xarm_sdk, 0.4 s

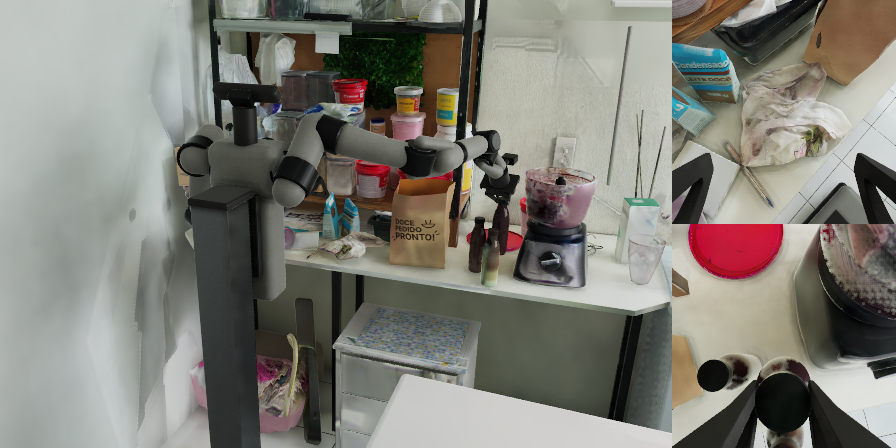R 555 -570 253, 56 -9 -82, -17 -98 -1, 30. L 462 -7 243, 55 -50 -67, -68 -73 0, 89. Base. Camera -1311 -806 838, 87 36 -34, 39 -92 0
right.set_servo_cartesian([554.6, -570.1, 252.9, -179.4, -34.8, -10.4])
right.set_gripper_position(287)
left.set_servo_cartesian([462.3, -7.4, 242.8, -179.6, -48.0, -43.1])
left.set_gripper_position(842)
base.move(0.0, 0.0, 0.0)

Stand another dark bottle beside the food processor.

right.set_servo_cartesian([555.2, -567.3, 205.8, -178.4, -34.0, -11.4])
right.set_gripper_position(0)
left.set_servo_cartesian([462.4, -7.3, 243.1, -179.7, -48.0, -43.1])
left.set_gripper_position(848)
